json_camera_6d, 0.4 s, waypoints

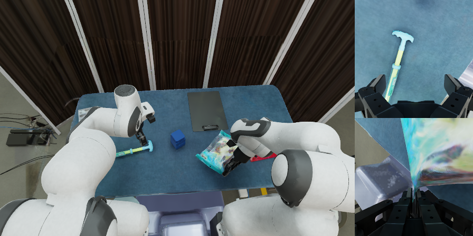R 237 266 1017, -48 76 44, 64 -4 77, 5. L -182 89 985, -1 56 83, 55 70 -47, 85. Camera 1098, 1 -56 -83
{"right": {"position": [0.237, 0.266, 1.017], "rotation": [-0.603, -0.645, 0.470, 0.639, -0.038, 0.768], "gripper": 0.005}, "left": {"position": [-0.182, 0.089, 0.985], "rotation": [0.838, -0.445, 0.316, 0.546, 0.695, -0.468], "gripper": 0.085}}

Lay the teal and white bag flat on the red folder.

{"right": {"position": [0.406, 0.227, 1.051], "rotation": [-0.616, -0.623, 0.482, 0.641, -0.041, 0.767], "gripper": 0.000}, "left": {"position": [-0.182, 0.089, 0.984], "rotation": [0.838, -0.446, 0.315, 0.546, 0.695, -0.467], "gripper": 0.085}}
